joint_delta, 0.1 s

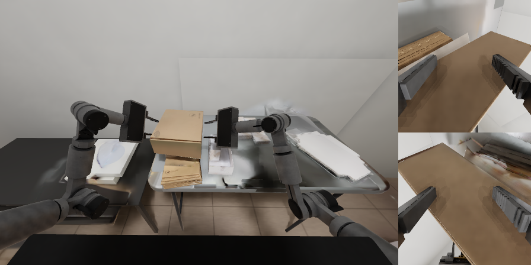R joints 148 -94 -104 -79 34 83 105, 655 -33 173, 59 59 -55, -71 4 -71, 63. L joints -128 -92 112 -112 -19 101 -114, 663 212 177, 60 -40 -69, 74 -4 67, 63. Torso joints 644. Base. Head 0 40. Camera 140 1 590, 77 0 -64, 1 -100 0

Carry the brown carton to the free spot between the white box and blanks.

R497493506501493500496498 L501499502500502499499499 B500500500
